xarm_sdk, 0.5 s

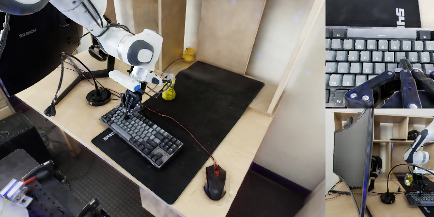R 505 19 47, -49 8 -87, 14 99 2, 0. Camera 86 -467 633, 61 44 -66, 58 -82 -1
arm.set_servo_cartesian([504.5, 19.3, 46.8, 178.9, -29.5, 172.5])
arm.set_gripper_position(0)

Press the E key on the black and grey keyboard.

arm.set_servo_cartesian([501.8, 43.0, 55.9, 179.7, -30.1, 171.7])
